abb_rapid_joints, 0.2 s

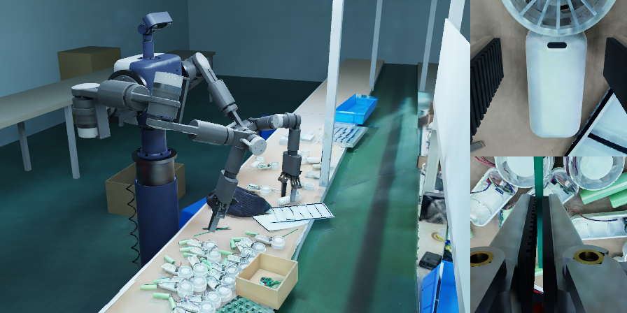R joints 3 69 -22 -77 106 87 16, 391 -315 105, -28 -14 -95, 60 -80 -5, 3. L joints -127 -99 132 -75 -24 108 -101, 533 167 27, -4 -6 -100, 81 -58 0, 51. Camera 948 -1613 872, -32 88 -34, 94 34 0
T_ROB_R: MoveAbsJ [2.8,69.2,-21.6,-76.9,105.7,87.1,15.7], vmax, fine, tool0;
T_ROB_R: g_MoveTo 3.3;
T_ROB_L: MoveAbsJ [-127.4,-98.7,131.9,-75.4,-23.7,107.7,-101.2], vmax, fine, tool0;
T_ROB_L: g_MoveTo 51.5;

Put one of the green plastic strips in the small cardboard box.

T_ROB_R: MoveAbsJ [3.2,69.7,-21.7,-74.5,103.1,87.5,7.0], vmax, fine, tool0;
T_ROB_R: g_MoveTo 1.9;
T_ROB_L: MoveAbsJ [-127.9,-97.3,134.5,-75.0,-25.8,106.3,-102.7], vmax, fine, tool0;
T_ROB_L: g_MoveTo 53.6;
